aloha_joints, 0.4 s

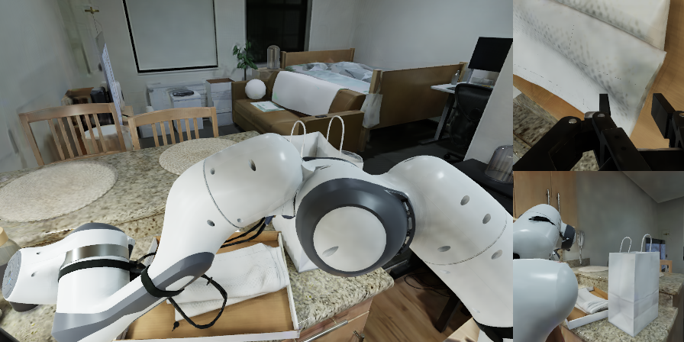R joints 36 50 22 -73 -52 88 81, 530 396 66, 24 -66 -71, 27 75 -60, 42. Camera 18 434 649, 76 -43 -49, -49 -87 0
[0.635, 0.877, 0.376, -1.273, -0.909, 1.542, 1.406, 0.46]

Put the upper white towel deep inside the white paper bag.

[0.616, 0.844, 0.380, -1.340, -0.913, 1.588, 1.438, 0.00]
